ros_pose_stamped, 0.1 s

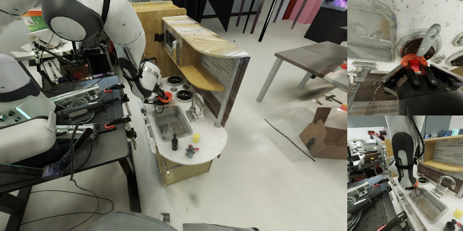R 591 177 37, 55 15 -82, -26 97 0, 30. Camera 431 -603 662, 19 68 -71, 96 -27 0
pose: {position: {x: 0.5913, y: 0.1768, z: 0.0369}, orientation: {x: -0.123, y: 0.947, z: 0.039, w: 0.296}}
gripper: {position: 0.0300}

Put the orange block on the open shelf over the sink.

pose: {position: {x: 0.5903, y: 0.1770, z: 0.0398}, orientation: {x: -0.128, y: 0.946, z: 0.040, w: 0.296}}
gripper: {position: 0.0000}
